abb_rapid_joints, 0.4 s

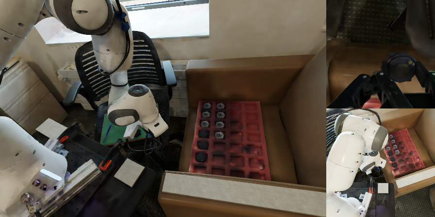R joints -25 62 8 -131 28 196 17, 366 -145 -202, 1 -1 -100, 92 39 0, 46. Camera 21 -546 545, 52 48 -71, 52 -83 -19
MoveAbsJ [-24.8,62.5,8.2,-131.2,28.3,195.9,17.3], vmax, fine, tool0;
g_MoveTo 45.8;

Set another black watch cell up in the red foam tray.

MoveAbsJ [-30.2,61.1,5.1,-128.3,25.0,190.1,13.9], vmax, fine, tool0;
g_MoveTo 5.7;
